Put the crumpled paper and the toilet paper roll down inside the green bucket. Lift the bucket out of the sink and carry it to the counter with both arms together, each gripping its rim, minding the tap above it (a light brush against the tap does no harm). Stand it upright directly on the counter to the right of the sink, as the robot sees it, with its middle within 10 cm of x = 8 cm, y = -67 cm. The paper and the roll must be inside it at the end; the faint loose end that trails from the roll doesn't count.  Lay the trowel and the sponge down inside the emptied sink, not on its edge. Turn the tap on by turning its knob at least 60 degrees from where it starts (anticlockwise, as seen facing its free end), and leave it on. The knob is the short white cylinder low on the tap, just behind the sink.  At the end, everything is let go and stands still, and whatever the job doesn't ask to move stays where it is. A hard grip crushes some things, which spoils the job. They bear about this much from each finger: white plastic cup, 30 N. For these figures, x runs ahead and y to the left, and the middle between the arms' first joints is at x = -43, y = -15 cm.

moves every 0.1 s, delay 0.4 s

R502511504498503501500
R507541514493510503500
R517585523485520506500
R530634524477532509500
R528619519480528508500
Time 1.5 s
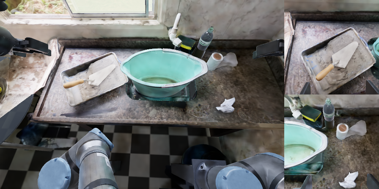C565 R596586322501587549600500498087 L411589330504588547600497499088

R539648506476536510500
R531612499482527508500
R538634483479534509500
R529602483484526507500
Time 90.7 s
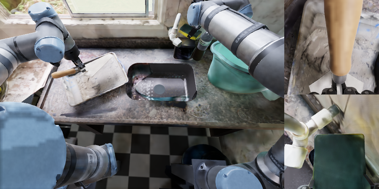C565 R569642414478595521562496579071 L419648356500600500433500574009

R500495499
R499495499
R499496499
R499497499
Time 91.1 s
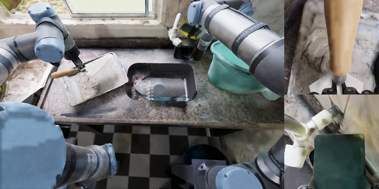C565 R569641414478595521562496579071 L419648356500600500433500574009

R499497499
R500498499
hold
hold
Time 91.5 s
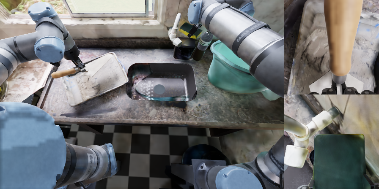C565 R569640414478595521562496579071 L419648356500600500433500574009

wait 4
L507501503500502500491
L525503509500507500491
L554506516500514501491
L588510522500523501491
L623515523501531501491
L605513518501526501491
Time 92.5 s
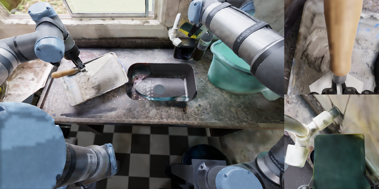C565 R569639414478595521562496579071 L419648356500600500433500574009

L627516511501531501491
L645519501501534501491
L619516497501528501491
L635519486501531501491
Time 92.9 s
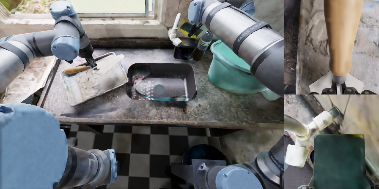C565 R569639414478595521562496579071 L437650361500600501446499584009

L599514486501523501491
L613517476501525501491
L617518468501526501491
L615518463501526500491
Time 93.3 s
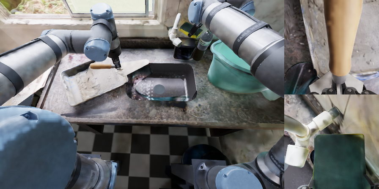C565 R569639414478595521562496579071 L468654363499600502469498595009

L597516466501522500491
L567511474500515500491
L540507483500509500491
L521504491500505500491
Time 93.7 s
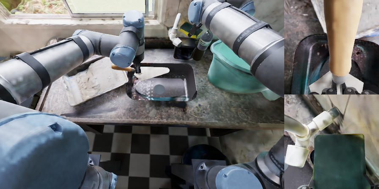C565 R569639414478595522562496579071 L495658358499600503490497599009

L510503496
L505502498
L502501499
hold
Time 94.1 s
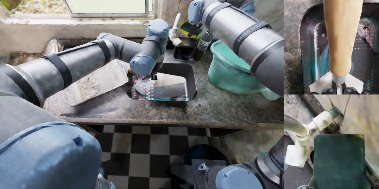C565 R569639414478595521562496579071 L513661351499600503504497600009

hold
hold
hold
L501512502
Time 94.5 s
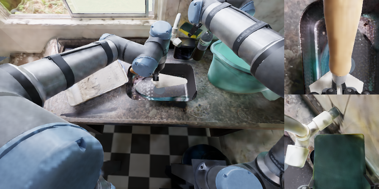C565 R569640414478595521562496579071 L515661351499600503506497600009

L504541507
L506581509
L506620508
L505604505
L502617498
L498613492
L497599489
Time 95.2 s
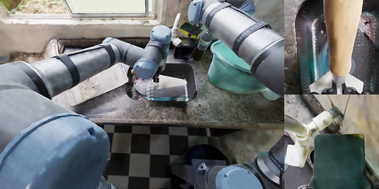C565 R569640414478595521562496579071 L516669352499600504506496600009

L497572490
L497545492
L498524495
L499512497
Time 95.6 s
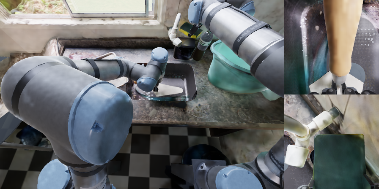C565 R569640414478595521562496579071 L517697353499600504506496600009

L499506498
L499503498
hold
hold
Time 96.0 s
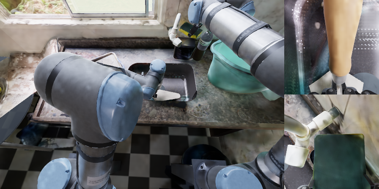C565 R569640414478595521562496579071 L516711351499600504506496600009

hold
hold
hold
hold
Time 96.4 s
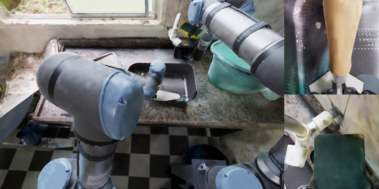C565 R569640414478595521562496579071 L516712351499600504506497600009

L500499501500500500540
L500499501500500500540
L501499501500500500540
L501498501500500500540
L501499501500500500530
L500499501500500500513
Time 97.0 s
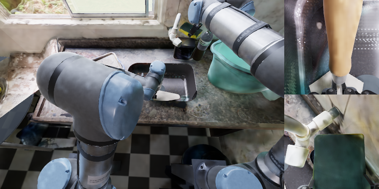C565 R569640414478595521562496579071 L516712350499600503506497600009

hold
hold
hold
hold
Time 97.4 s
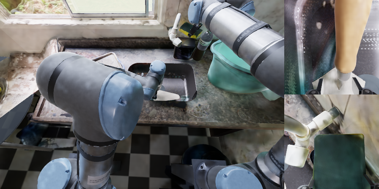C565 R569640414478595521562496579071 L516712350499600503506497600049

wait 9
L495492503
L481468513
L460433523
L434396530
L442408525
L423385522
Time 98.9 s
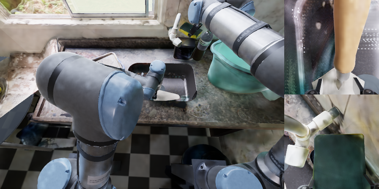C565 R569640414478595521562496579071 L516711351499600503506497600052

L441413513
L424394505
L413381493
L428403491
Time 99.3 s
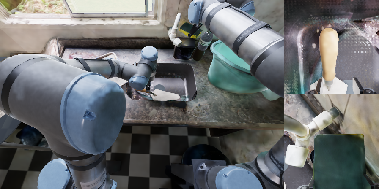C565 R569640414478595521562496579071 L504692357499600503506497600052

L424399481
L432409474
L443425474
L460446480
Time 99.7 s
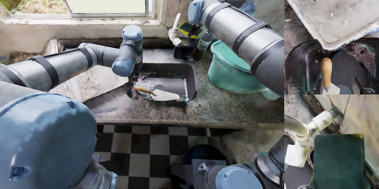C565 R569640414478595521562496579071 L486667359499600503506497600052

L476467486
L487482493
L494491497
L497496499
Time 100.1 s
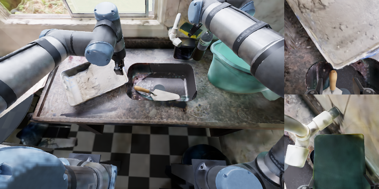C565 R569640414478595521562496579071 L470645354499600503506497600052

L499498500
hold
hold
hold
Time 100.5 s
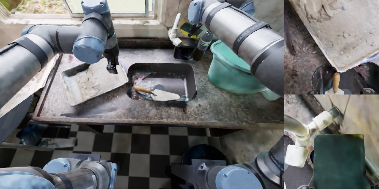C565 R569640414478595521562496579071 L465640351499600503506497600052

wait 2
R498497493501498500490
R495491475502494498490
R492484448504487496490
R489478418506481494490
R490477391507475493490
R492482374508471491490
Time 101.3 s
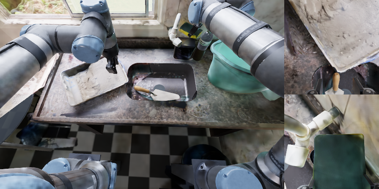C565 R569640413478595521561496579071 L465639351499600503506497600052

R496489398506477493490
R499496399506477493490
R502502410505480494490
R503505425504483495490
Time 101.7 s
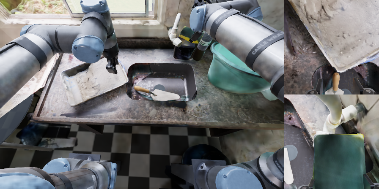C565 R566635396479595522549491586071 L465639351499600503506497600052

R502504446503488496490
R502503467502493498490
R501502482501496499490
R501501491
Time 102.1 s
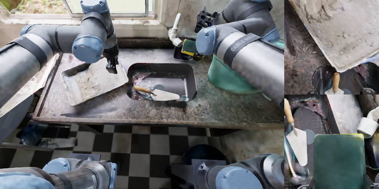C565 R566633371480595523531484594071 L465639351499600503506497600052

R500500496
hold
hold
hold
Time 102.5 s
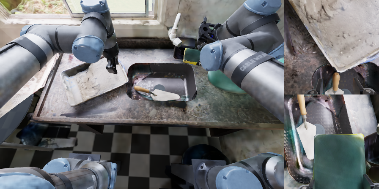C565 R566634361481595523523482595071 L465639351499600503506497600052

hold
hold
R499504503
R496515509500503501490
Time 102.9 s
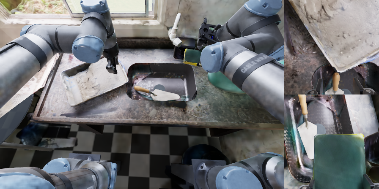C565 R567634360481595523522481596071 L465639351499600503506497600052

R492533518499507501490
R486555527498512502490
R482577534497517503490
R479597537496521504490
R477613535496524505490
R477625530495526506490
R483599520496520505490
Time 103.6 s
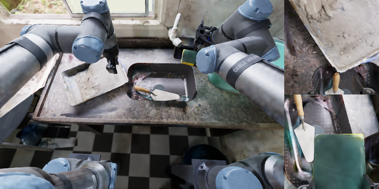C565 R565640364480595524527482595071 L465639351499600503506497600052

R485602513496521505490
R487604506496521505490
R488609500496523505490
R490608494496523505490
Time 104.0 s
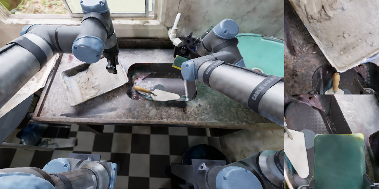C565 R559665373481595524545486588071 L465639351499600503506497600052

R492599489497522505490
R495583487497518504490
R497562488498514503490
R499541491498509502490
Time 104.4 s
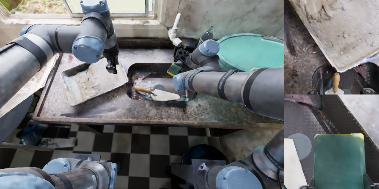C565 R555690375481595525560491579071 L465639351499600503506497600052

R500524494499505501490
R501513496499503500490
R501507498
R501504499
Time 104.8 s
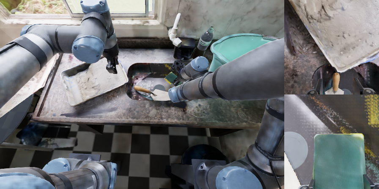C565 R554710373481595525572496569071 L465639351499600503506497600052

R501503499
R501502500
hold
hold
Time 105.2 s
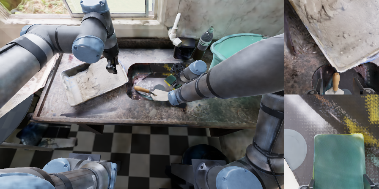C565 R553714372482595525574496567071 L465639351499600503506497600052

hold
hold
hold
R500499500500500500517
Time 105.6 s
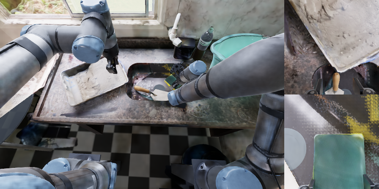C565 R554715372482595525575496567071 L465639351499600503506497600052

R500500500500500500517
R500500500500500500517
R500499500500500500517
R500499500500500500516
hold
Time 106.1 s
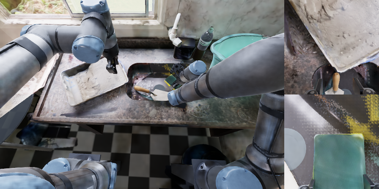C565 R554715372482595525575496567071 L465639351499600503506497600052

hold
hold
hold
hold
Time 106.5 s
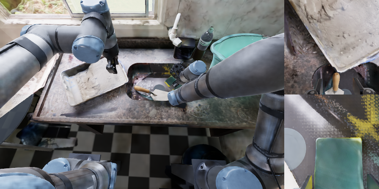C565 R554715372482595525575496567087 L465639351499600503506497600052

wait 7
R498481511505499502500
R494429537517498506500
R493358564533497510500
R493366559531498510500
R496392545525498507500
R500357544532498508500
R501389531525499506500
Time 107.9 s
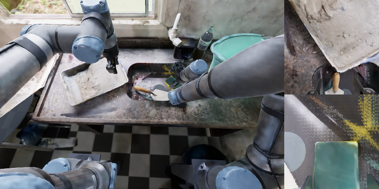C565 R553709375481594529574495567087 L465639351499600503506497600052

R505352532532498508500
R505385522525499506500
R506391516523499505500
R505424509516499503500
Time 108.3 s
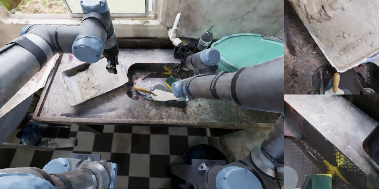C565 R552678388473582551574484565087 L465639351499600503506497600052

R504450505510499502500
R502471503506500501500
R501485502503500501500
R500492501
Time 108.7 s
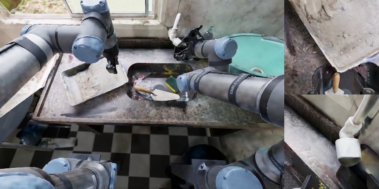C565 R553649394469567567574473561087 L465639351499600503506497600052

R500496501
R500498501
hold
hold
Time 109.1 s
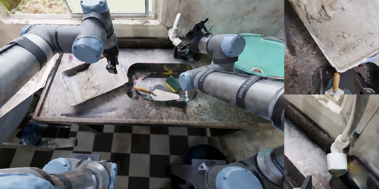C565 R554640395468562571575471560087 L465639351499600503506497600052

hold
hold
hold
R498505503500500500474
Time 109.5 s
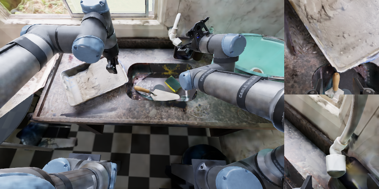C565 R554639395467562572575470559087 L465639351499600503506497600052

R496509506500499500474
R494511509500499500474
R493512510
R493512510500499500485
R494511510
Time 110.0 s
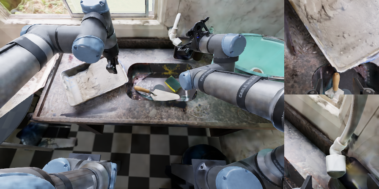C565 R554639395467562572575470559087 L465639351499600503506497600052

R495509508
R495508508
R495508507
R496507507
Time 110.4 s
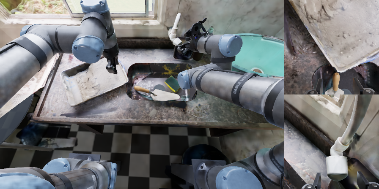C565 R552642397467562572575471560061 L465639351499600503506497600052

R496507507
R497506507
R497506506
R497505506
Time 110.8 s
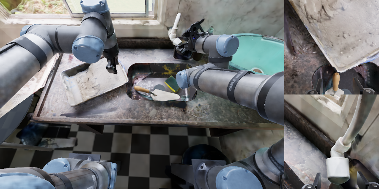C565 R551644400467562571574471560061 L465639351499600503506497600052

R497505505
R498504504
R498504504
R498503504
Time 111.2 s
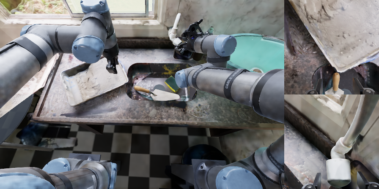C565 R550645401466562571574471560061 L465639351499600503506497600052

R498503503
R498503503
R498503503
R499503503
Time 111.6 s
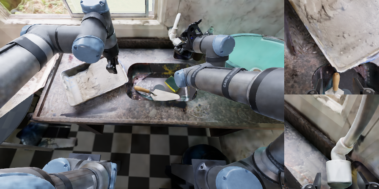C565 R550646402466562571574471560061 L465639351499600503506497600052

R499503503
R499503503
R499503503
R498503503
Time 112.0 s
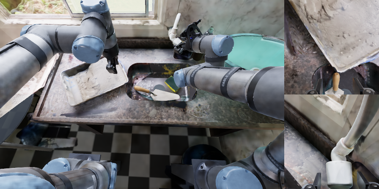C565 R549647403466562571574471560061 L465639351499600503506497600052

R498503503
R499502502
R499502502
hold
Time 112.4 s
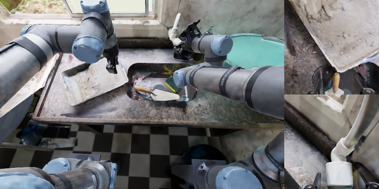C565 R549648404466562571574471560061 L465639351499600503506497600052

hold
hold
hold
R500500500500500500460
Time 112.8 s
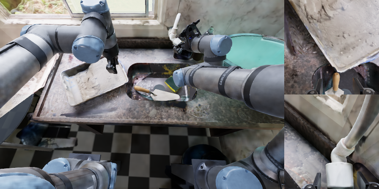C565 R549648404466562571574471560061 L465639351499600503506497600052

R500500500500500500460
R500500500500500500460
hold
R500500500500500500460
R500500499500500500460
R500500499500500500460
